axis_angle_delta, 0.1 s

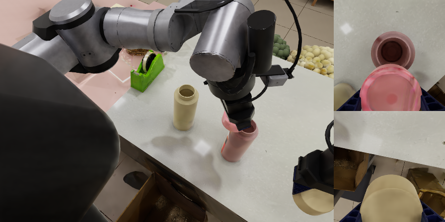R 366 -295 282, 5 2 -100, 36 -93 0, 61. L 452 -88 232, 31 -21 -93, -58 -82 0, 63. Camera 110 -165 716, 41 38 -83, 68 -74 0

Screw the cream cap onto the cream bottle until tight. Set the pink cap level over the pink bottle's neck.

right position: -0.3 -0.3 0.3; rotation: -0.08 0.06 -1.00 0.8; gripper: 2.1
left position: 0.0 -0.5 0.1; rotation: -0.30 -0.92 0.25 0.2; gripper: 2.2
